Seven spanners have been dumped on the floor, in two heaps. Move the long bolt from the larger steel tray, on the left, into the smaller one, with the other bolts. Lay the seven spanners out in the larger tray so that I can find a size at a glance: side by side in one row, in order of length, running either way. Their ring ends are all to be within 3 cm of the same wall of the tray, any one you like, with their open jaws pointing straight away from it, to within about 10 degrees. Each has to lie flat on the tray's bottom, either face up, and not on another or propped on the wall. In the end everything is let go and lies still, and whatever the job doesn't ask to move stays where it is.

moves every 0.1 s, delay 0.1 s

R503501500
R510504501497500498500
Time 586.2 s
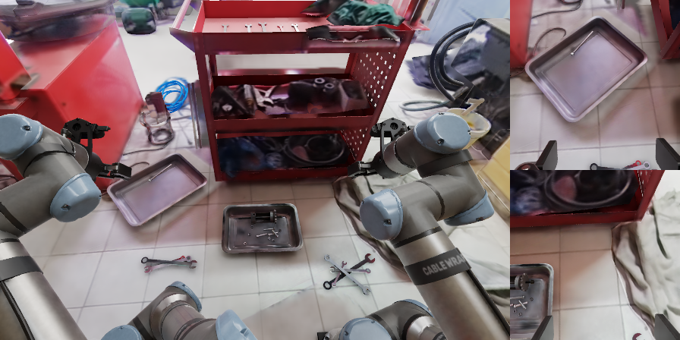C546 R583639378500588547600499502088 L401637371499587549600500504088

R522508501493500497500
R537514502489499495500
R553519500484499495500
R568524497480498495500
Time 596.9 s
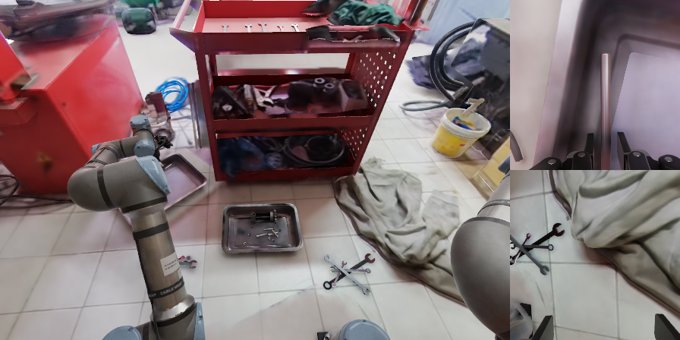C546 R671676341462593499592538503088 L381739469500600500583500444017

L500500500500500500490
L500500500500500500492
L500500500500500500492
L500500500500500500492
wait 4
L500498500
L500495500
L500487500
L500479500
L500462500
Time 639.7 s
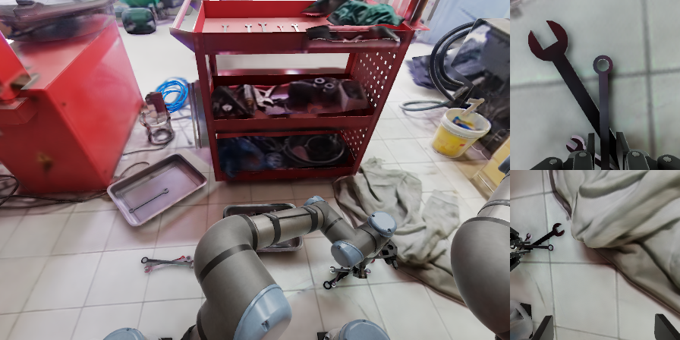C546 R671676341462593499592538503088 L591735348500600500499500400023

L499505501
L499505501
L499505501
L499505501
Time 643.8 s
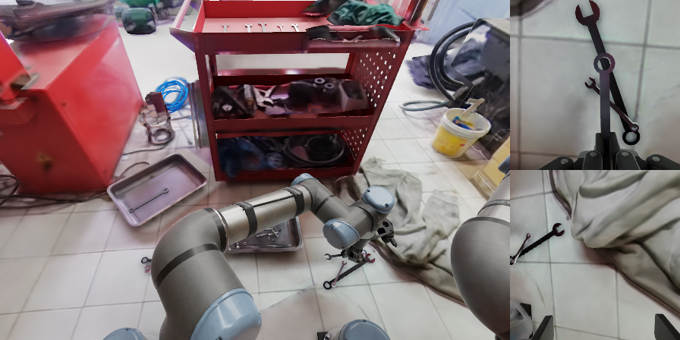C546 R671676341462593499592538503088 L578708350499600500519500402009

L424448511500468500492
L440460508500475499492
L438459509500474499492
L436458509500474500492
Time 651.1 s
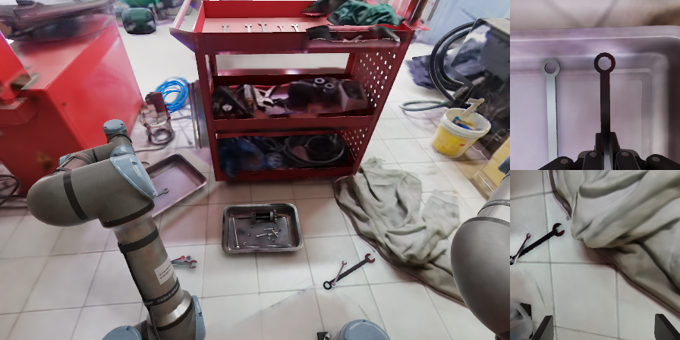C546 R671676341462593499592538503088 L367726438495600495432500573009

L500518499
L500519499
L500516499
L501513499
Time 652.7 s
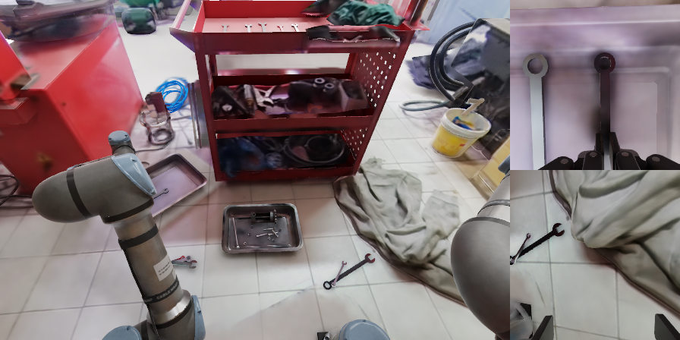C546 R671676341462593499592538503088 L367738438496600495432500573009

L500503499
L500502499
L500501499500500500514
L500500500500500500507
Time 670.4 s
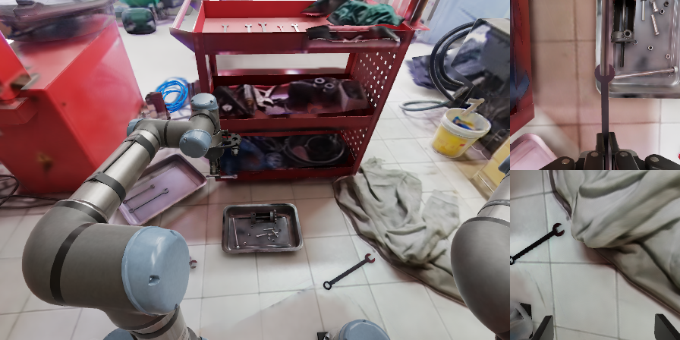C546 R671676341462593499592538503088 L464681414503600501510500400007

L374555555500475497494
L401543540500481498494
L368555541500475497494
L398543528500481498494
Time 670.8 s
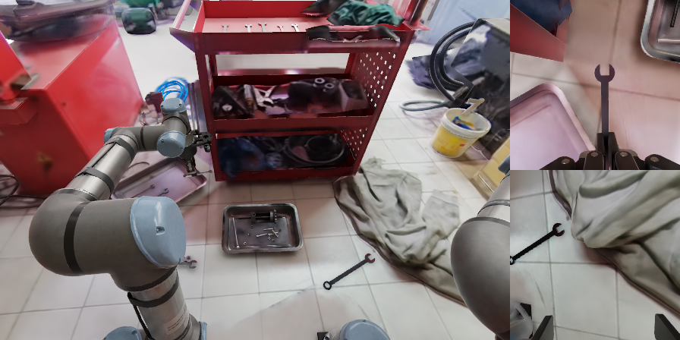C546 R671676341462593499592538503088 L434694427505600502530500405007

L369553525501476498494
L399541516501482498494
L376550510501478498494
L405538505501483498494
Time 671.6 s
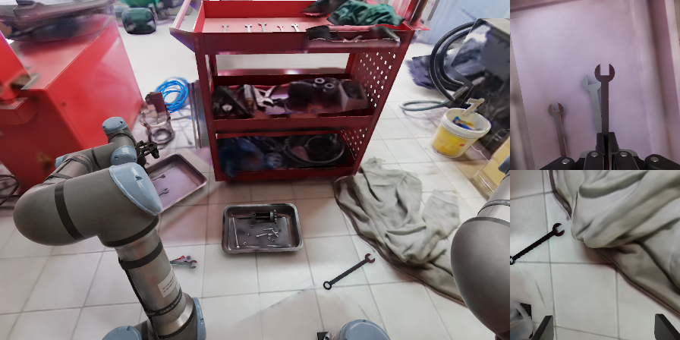C546 R671676341462593499592538503088 L380715431507600506560500420007

L434528489500488499494
L455519491500492499494
L472512493500495499494
L485507496
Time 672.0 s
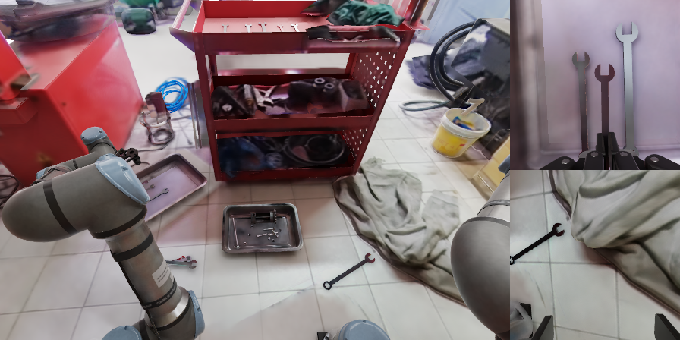C546 R671676341462593499592538503088 L366721429507600506567500426007

L493504497
L497503498
L499502499
hold
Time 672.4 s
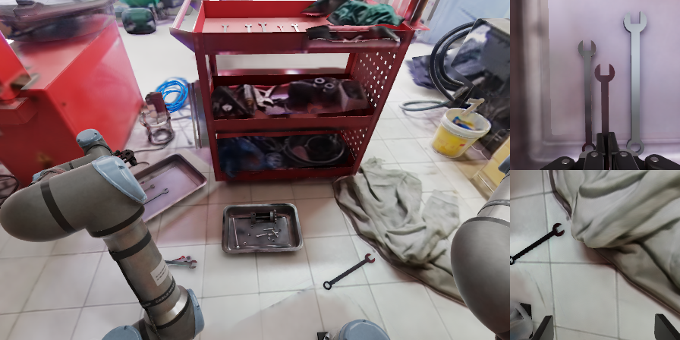C546 R671676341462593499592538503088 L363722428507600506568500427007

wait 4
L497500505
L493501509
L490502512
L487503515
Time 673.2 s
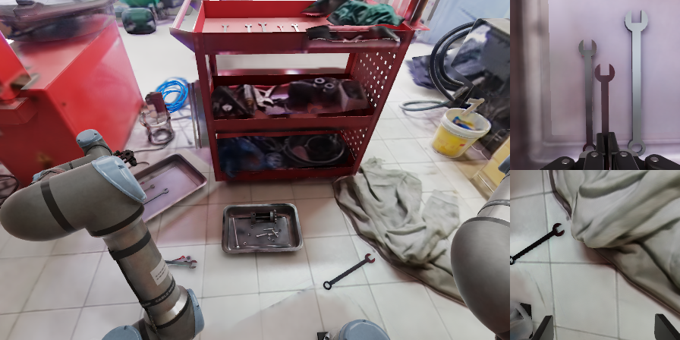C546 R671676341462593499592538503088 L363723428508600506568499427007

L485504516
L486504515
L485504516500500501494
L485505516
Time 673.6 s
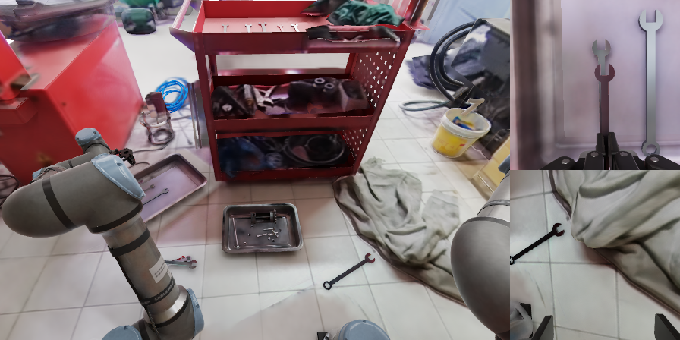C546 R671676341462593499592538503088 L360724432508600506568499427007

L487504513
L487505513
L487506514
L486507514
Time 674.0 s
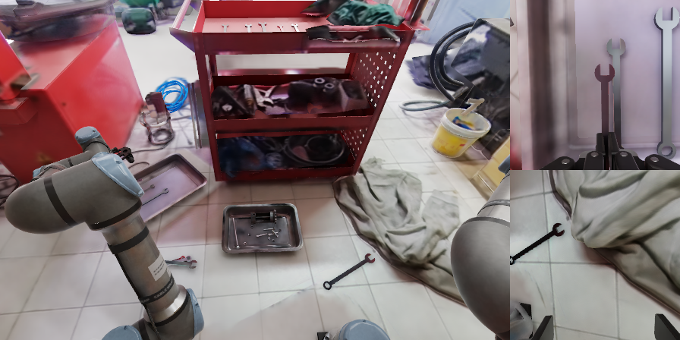C546 R671676341462593499592538503088 L357725435507600506568500426007

L486508515
L486509514
L487510513499499501494
L488510512
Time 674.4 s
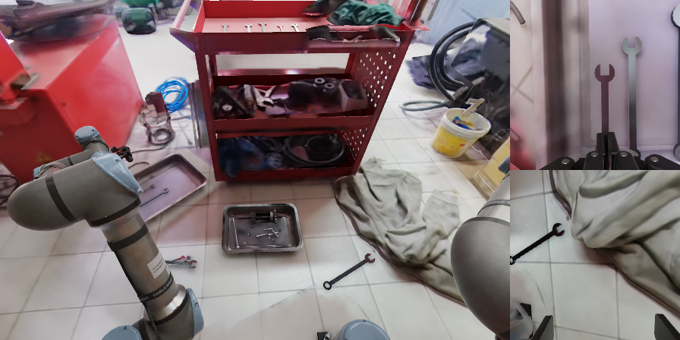C546 R671676341462593499592538503088 L354727439507600506568500426007

L489511511
L491511510
L492511508
L494510506
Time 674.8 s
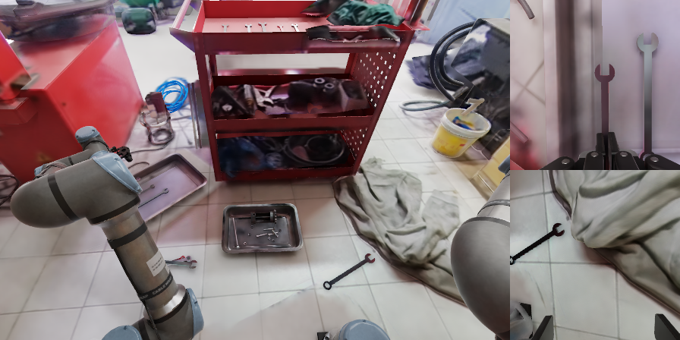C546 R671676341462593499592538503088 L351730441506600505568500427007

L496509504
L497511503
L498513502
L498515501
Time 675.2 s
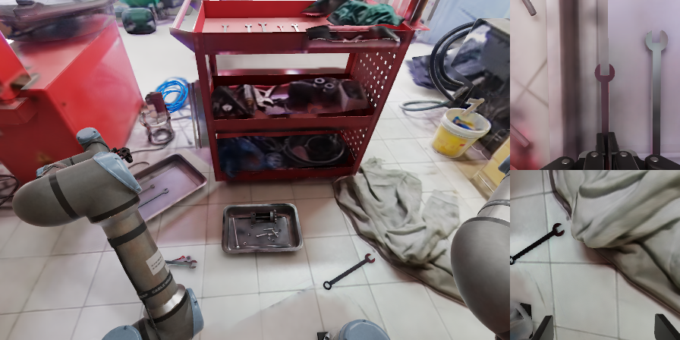C546 R671676341462593499592538503088 L350732442506600505568500427007

L499515500
L499515500
L499513500
L499511500
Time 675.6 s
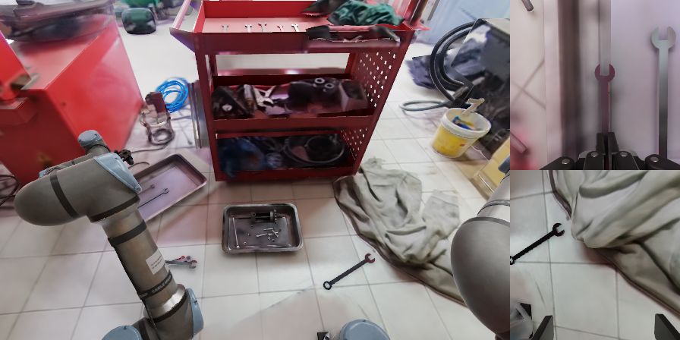C546 R671676341462593499592538503088 L350736442506600505568500427007

L499509500
L499507500
L499506500
L499504500
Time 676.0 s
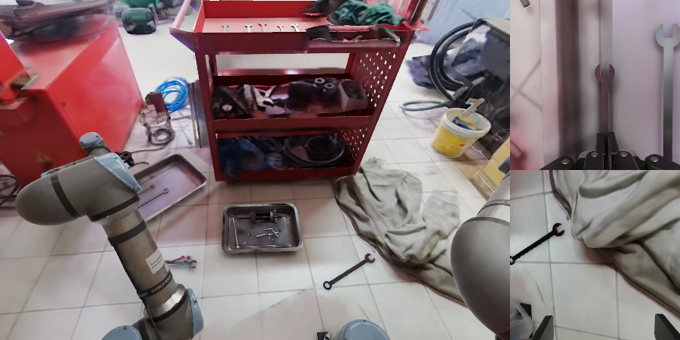C546 R671676341462593499592538503088 L350738442506600505568500427007

L499504499
L499502499
hold
L499501500500500500514
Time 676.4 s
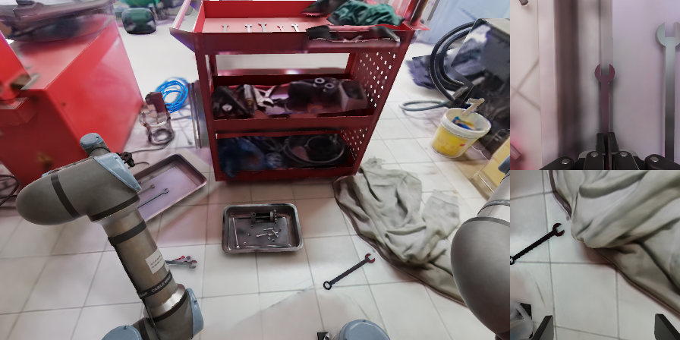C546 R671676341462593499592538503088 L350739442506600505568500427007

L499501500500500500506
L499501500500500500506
L499500500500500500506
hold
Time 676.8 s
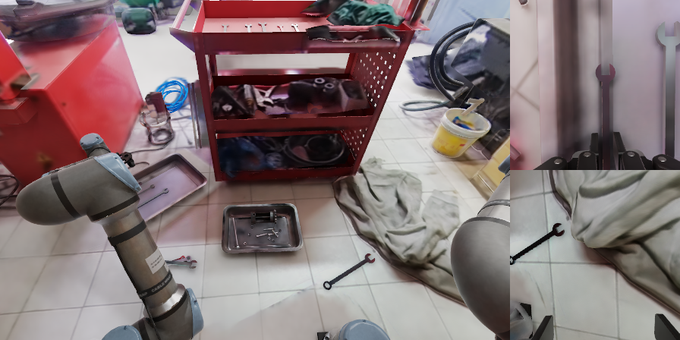C546 R671676341462593499592538503088 L350739442506600505568500427014

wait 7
L500498500
L500495500
L500487500
L500480500
L500463500
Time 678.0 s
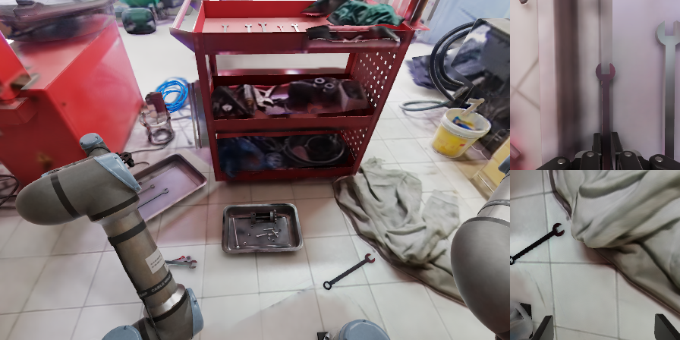C546 R671676341462593499592538503088 L350738442507600505568499427013

L500450500
L508437494499504502515
L516428487498508503515
L530427476497515505516
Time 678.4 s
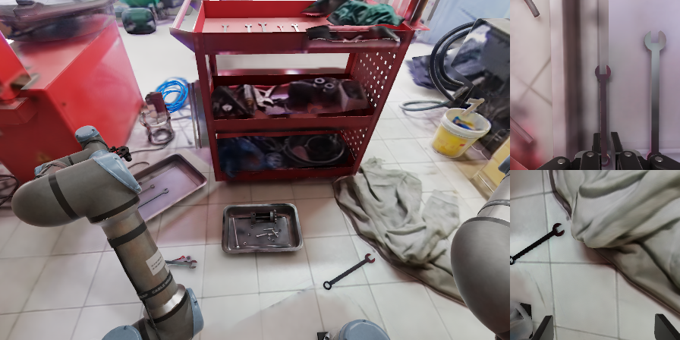C546 R671676341462593499592538503088 L351726442506600504567499426013

L541428467496521507515
L535446472496518506500
L542451466497515505500
L547454462498511503500
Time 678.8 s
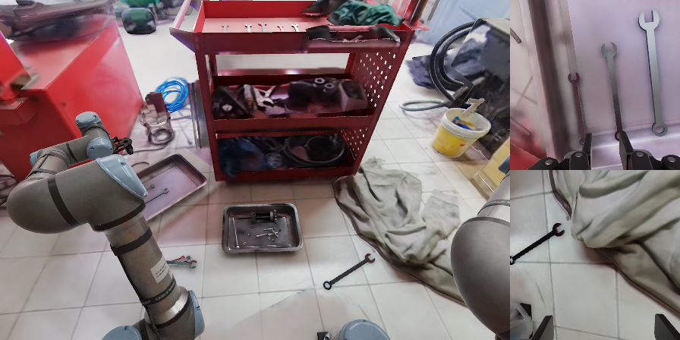C546 R671676341462593499592538503088 L358712436502600501557500418028

L554452456499507502500
L560449451500504501500
L547460461
L549459460
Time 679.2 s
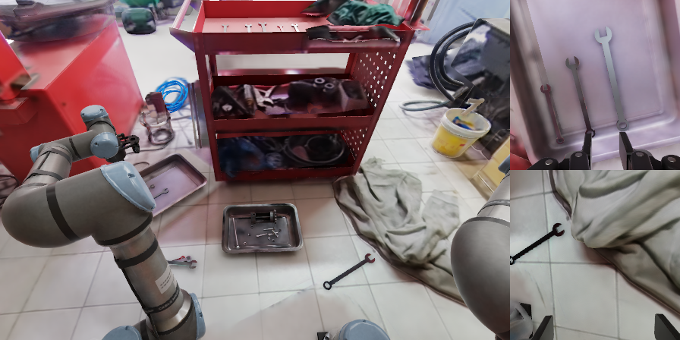C546 R671676341462593499592538503088 L372699426500600500551500414028

L550458458
L556454454
L560450451
L548461461
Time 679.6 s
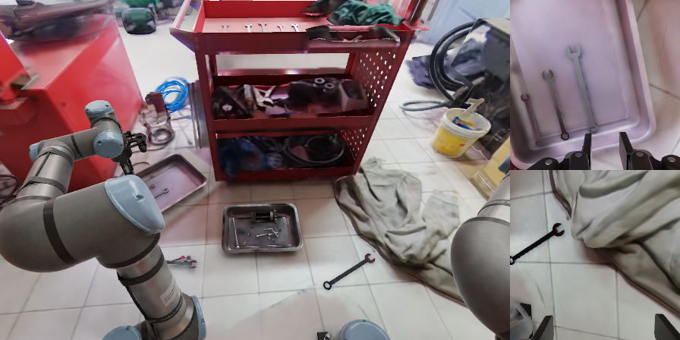C546 R671676341462593499592538503088 L385688416500600500550500414028

L549460460
L551459458
L556455454
L560451451
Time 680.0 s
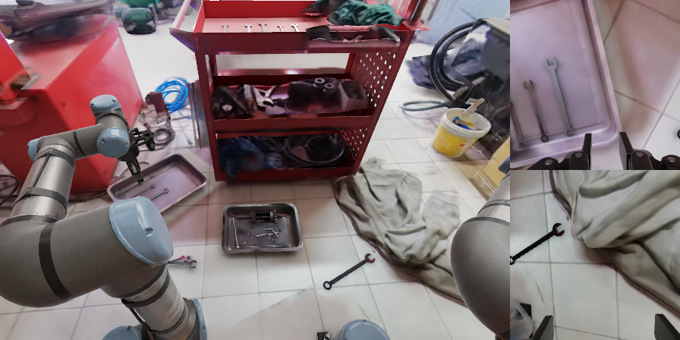C546 R671676341462593499592538503088 L397678407500600500550500414028

L547461461
L533473472
L519485483
L510493491
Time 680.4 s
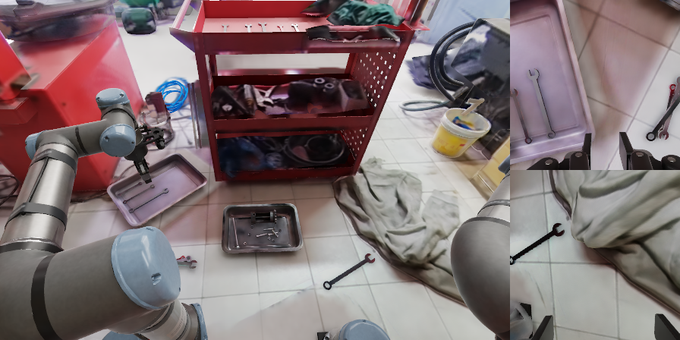C546 R671676341462593499592538503088 L408669399500600500550500414028

L505497495
L503499498
hold
hold
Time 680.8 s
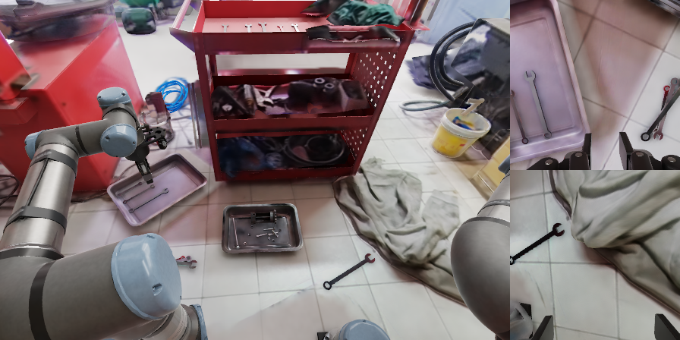C546 R671676341462593499592538503088 L410668398500600500550500414028

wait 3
L503501503
L513504509
L531509518
L554514527
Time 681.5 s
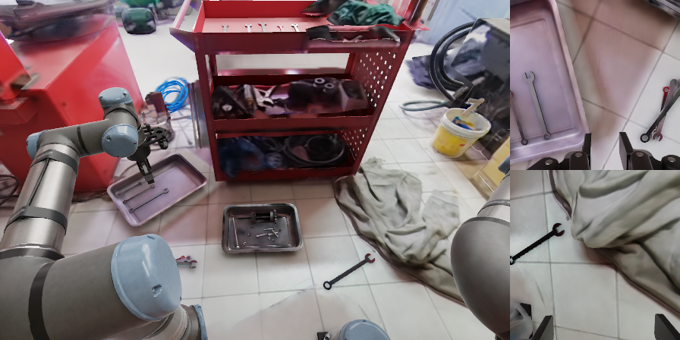C546 R671676341462593499592538503088 L411669398500600500550500414028

L581521536
L609528540
L636536539500501500500
L613529529
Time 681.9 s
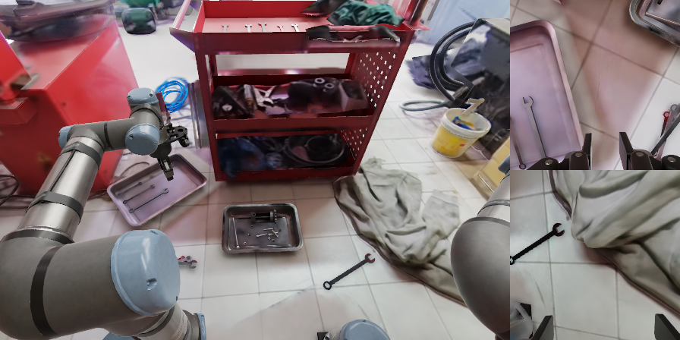C546 R671676341462593499592538503088 L432675408500600500550500414028

L632536522
L599527513
L626535506
L597527502
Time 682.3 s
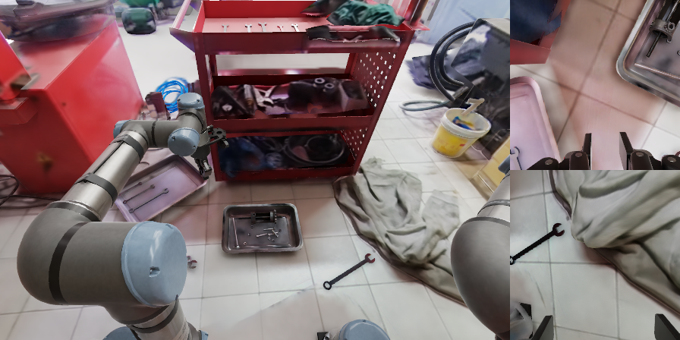C546 R671676341462593499592538503088 L457682414500600500550500413028

L630538491
L601530491
L634541476500501500500
L604532479
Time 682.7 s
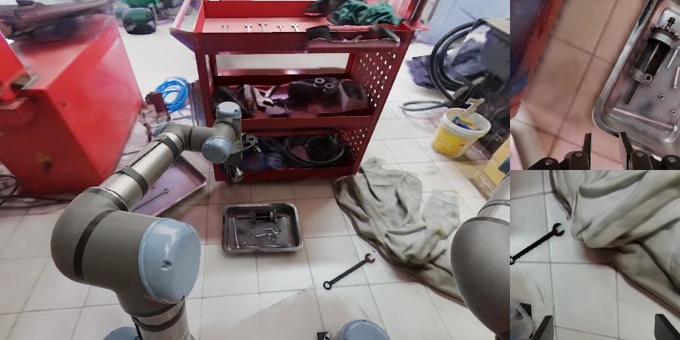C546 R671676341462593499592538503088 L488690414500600500550500413028

L635544460
L604534466
L631546445
L600535455
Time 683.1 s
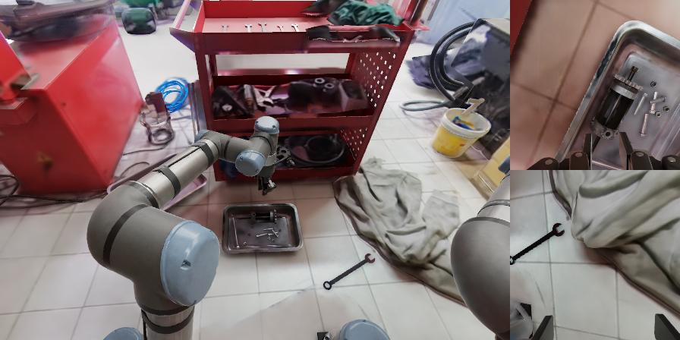C546 R671676341462593499592538503088 L517700407500600500549500413028

L624546432
L594536445
L613546422500501500500
L585536438
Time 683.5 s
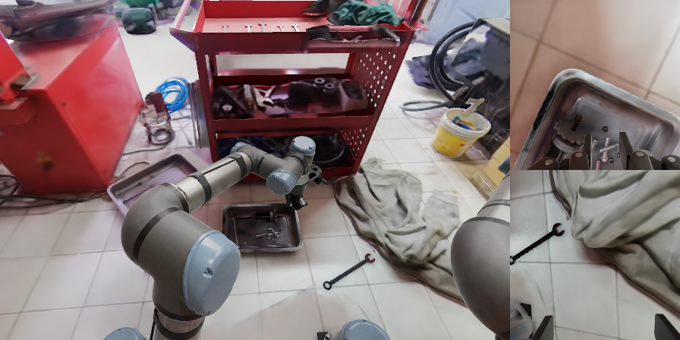C546 R671676341462593499592538503088 L543709394500600500549500413028

L599544416
L574534434
L583541416
L585545405
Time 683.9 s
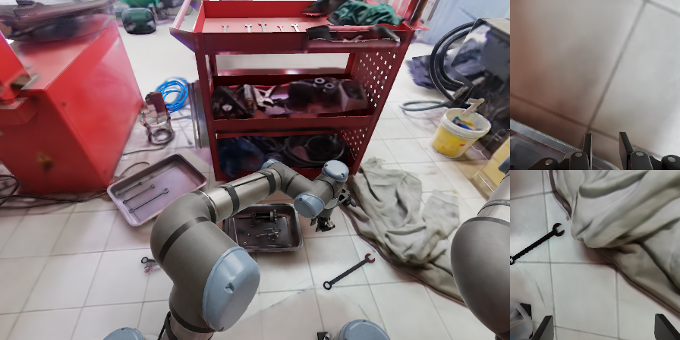C546 R671676341462593499592538503088 L565719377499600500548500412028

L567536422
L564537418
L553533426
L542527439
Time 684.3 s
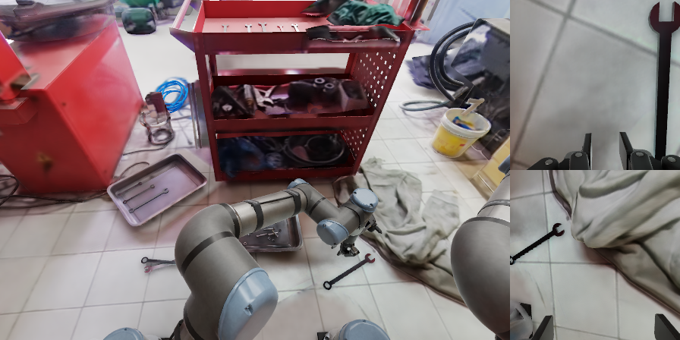C546 R671676341462593499592538503088 L583728357499600500548500412028

L529519457
L518512473
L510506486
L505503493
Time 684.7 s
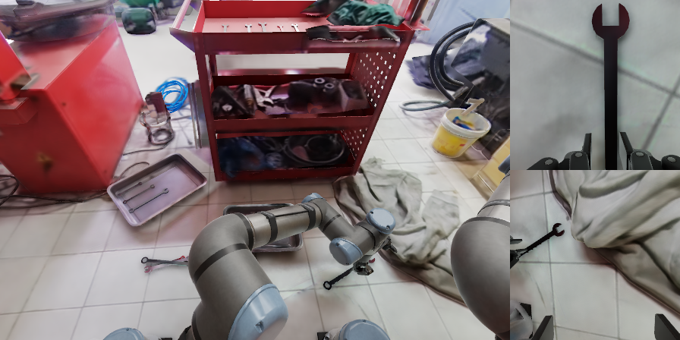C546 R671676341462593499592538503088 L590732348499600500548500412028

L503502497
L502501499
hold
hold
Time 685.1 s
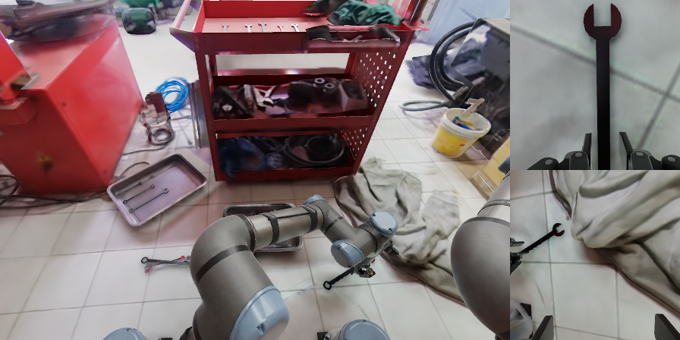C546 R671676341462593499592538503088 L591733347499600500548500412028

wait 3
L502502502
L503504503
L505505504
L506506504
L505505503
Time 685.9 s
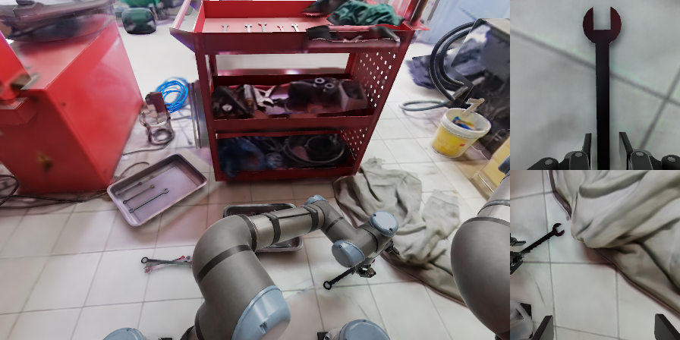C546 R671676341462593499592538503088 L592733347500600500548500412028

L504505503
L503506502
L503506502
L503506502
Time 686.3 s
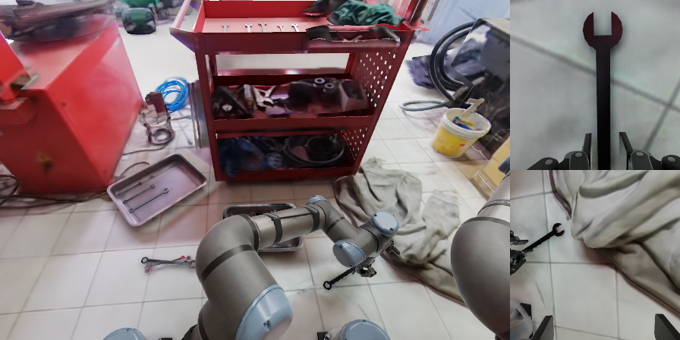C546 R671676341462593499592538503088 L593735348499600500548500412028

L503506502
L502505501
L501505501
L501504501
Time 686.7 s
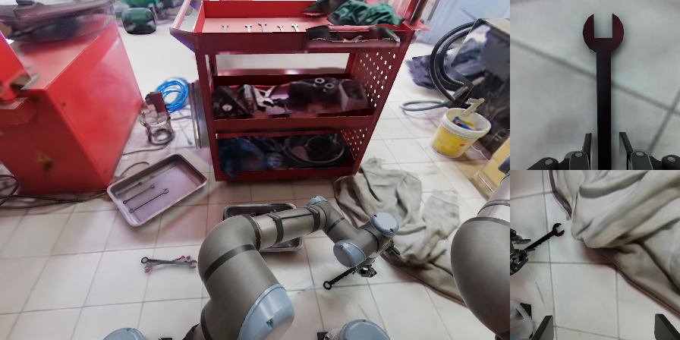C546 R671676341462593499592538503088 L593736348500600500548500412028

L500504500
L500504500
L500504500
L499505500
